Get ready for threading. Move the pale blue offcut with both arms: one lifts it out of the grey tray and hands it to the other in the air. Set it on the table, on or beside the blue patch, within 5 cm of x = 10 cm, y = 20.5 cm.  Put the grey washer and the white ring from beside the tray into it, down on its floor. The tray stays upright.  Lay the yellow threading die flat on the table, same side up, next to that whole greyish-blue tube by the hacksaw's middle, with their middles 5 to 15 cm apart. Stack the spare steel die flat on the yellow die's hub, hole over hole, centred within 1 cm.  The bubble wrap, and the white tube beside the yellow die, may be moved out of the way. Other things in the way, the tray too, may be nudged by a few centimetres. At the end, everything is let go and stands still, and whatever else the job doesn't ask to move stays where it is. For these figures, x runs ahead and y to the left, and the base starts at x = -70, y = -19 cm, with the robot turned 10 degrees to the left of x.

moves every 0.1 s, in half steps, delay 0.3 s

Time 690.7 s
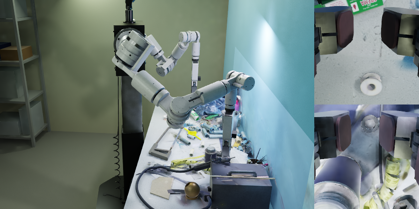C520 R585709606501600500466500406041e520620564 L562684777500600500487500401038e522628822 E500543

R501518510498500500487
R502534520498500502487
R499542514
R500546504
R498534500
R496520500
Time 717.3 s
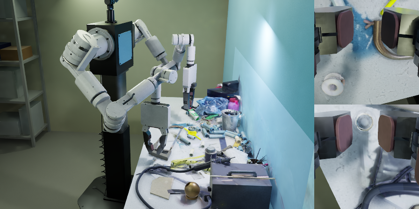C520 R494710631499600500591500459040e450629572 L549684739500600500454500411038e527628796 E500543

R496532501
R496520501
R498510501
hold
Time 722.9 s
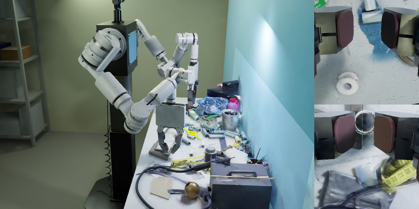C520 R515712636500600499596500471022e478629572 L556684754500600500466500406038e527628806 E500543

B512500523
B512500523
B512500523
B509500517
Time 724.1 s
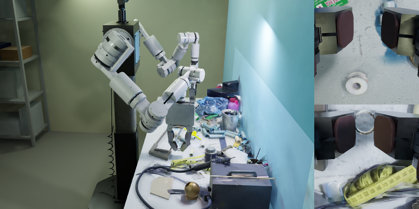C520 R528712642500600499598500479022e496629575 L559684762500600500474500403038e525628812 E500543

R522496507500504500500
R543490516500510500500
R572484528500516498500
R592482535500520500500
R600482524500520500500
R605484510500520498500
R603488486500516500500
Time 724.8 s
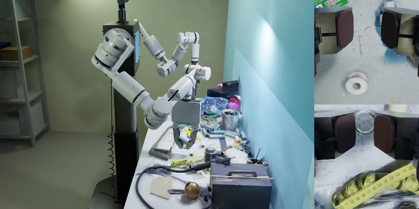C520 R538710646499600499595500470022e502626580 L559684762500600500474500403038e525628812 E500543

R600492468500512500500
R592498461500510500500e521480517
R584502457500508500500e517484519
R549524475500506500500
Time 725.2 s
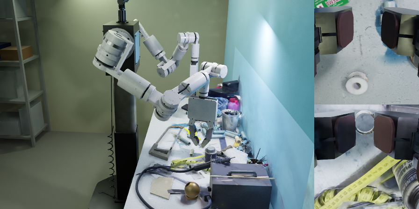C520 R561707646500600499591500458022e511620588 L559684763500600500474500403038e525628813 E500543

R522544491
R504530498
R498506498
hold
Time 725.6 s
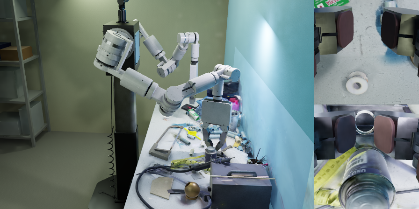C520 R576710639500600499588499453022e515617590 L559684763500600500475500403038e525628813 E500543

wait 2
R500512498
R498524494
R498522496
R498520498
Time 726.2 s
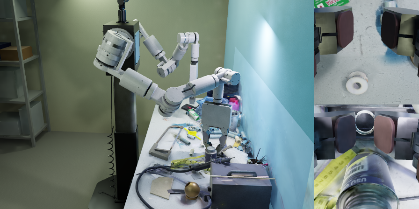C520 R576713639500600499588500453022e514618591 L559684763500600500475500403038e525628813 E500543

R500510500
R500502500
Re496508504
Re496508504
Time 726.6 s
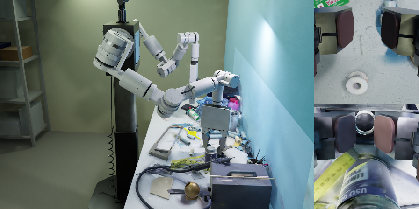C520 R576717639500600499589500454022e513619591 L559684763500600500475500403038e525628813 E500543

hold
hold
hold
hold
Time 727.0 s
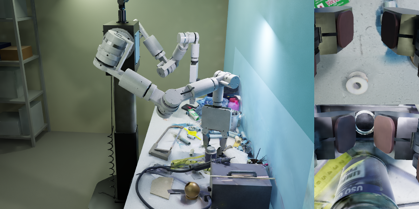C520 R576717638500600499589499454022e513620591 L559684763500600500475500403038e525628813 E500543

R500504498
R498506498
R498504500
hold
hold
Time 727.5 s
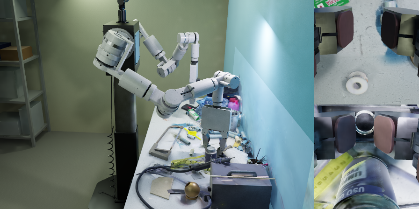C520 R576718638500600499589499454022e513620591 L559684763500600500475500403038e525628813 E500543

hold
R500500500500500500506
R502498500500500500506
R502498500500500500508
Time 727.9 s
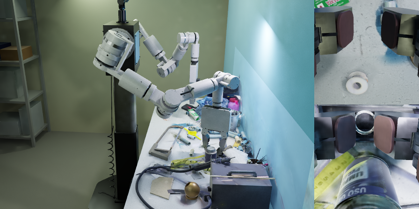C520 R576718638500600499589500454022e512620591 L559684763500600500475500403038e525628813 E500543

R500498500500500500506
hold
hold
R500474500
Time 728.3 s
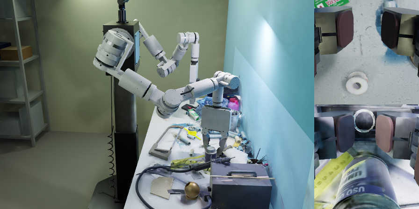C520 R576718638500600499589499454030e512620591 L559684763500600500474500403038e525628813 E500543

R500450500
R509446510e513488515
R513450521e518488527
R509472520
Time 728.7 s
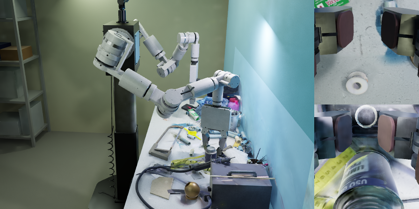C520 R575715637499600498589500454035e513620592 L559684763500600500474500403038e525628813 E500543

R504494506
hold
hold
hold
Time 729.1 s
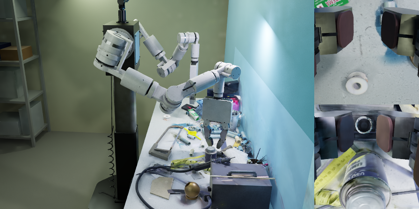C520 R578706641500600499589499454033e516617595 L559684763500600500474500403038e525628812 E500543

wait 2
R507492518500500500511
R512484535500500500511
R521474557500500500520
R528466572500500500522
R524470563500500500515
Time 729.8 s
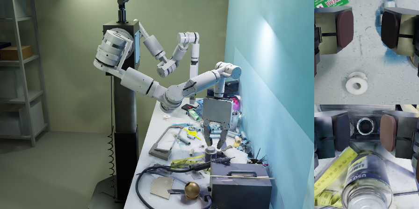C520 R578706643500600499588500453041e517616597 L559684762500600500474500403038e525628812 E500543

R517478547500500500510e513484549
R507488526e504498528
R501496512
hold
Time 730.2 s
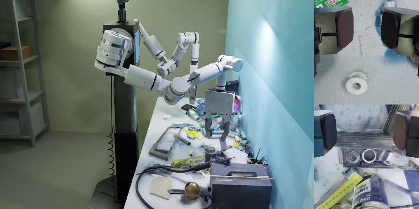C520 R583700655500600499588500453071e522610608 L559684762500600500474500403038e525628812 E500543

hold
hold
hold
R495510480500500500492
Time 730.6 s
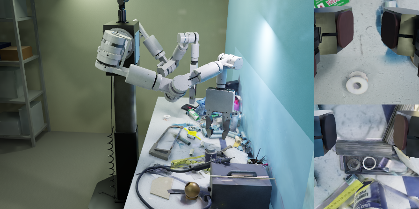C520 R584699659500600499589500454071e523610611 L559684763500600500475500403038e525628813 E500543

R492518462500500500492
R487528443502502500484
R484534429502502500485
R484538423500502500484
R484536425500502500484e468538456
R487540447500502500494e473534475
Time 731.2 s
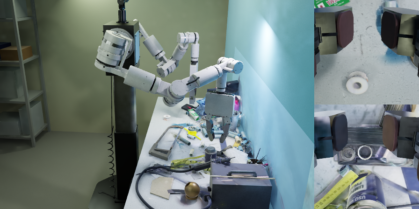C520 R582703650500600500588500453047e520614604 L559684763500600500475500403038e525628813 E500543

R493546474
R495536490
R498528496
R498514498
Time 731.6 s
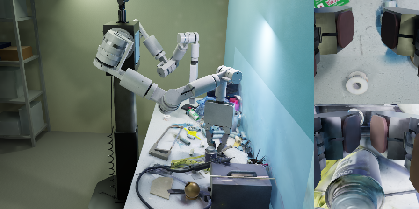C520 R579711636500600500588500452023e513621595 L559684763500600500474500403038e525628813 E500543

R498504500
hold
hold
R502504500
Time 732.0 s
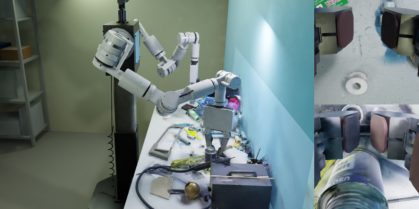C520 R578716635500600500588500452023e511623594 L559684762500600500474500403038e525628812 E500543

R502508502
R502508502
R502506502
R500502504
R502502504
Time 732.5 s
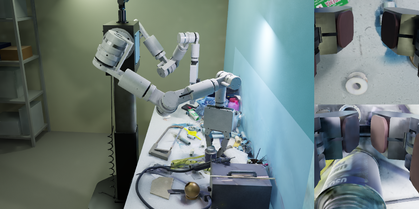C520 R579717635500600500587500452024e511623594 L559684762500600500474500403038e525628812 E500543

R502502504
R502502504
hold
hold
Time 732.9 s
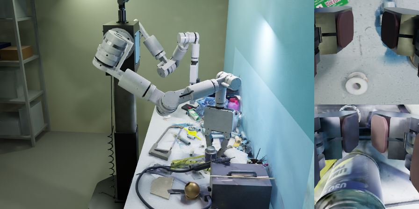C520 R579718635500600500587500452024e511623595 L559684762500600500474500403038e525628812 E500543

hold
hold
hold
hold
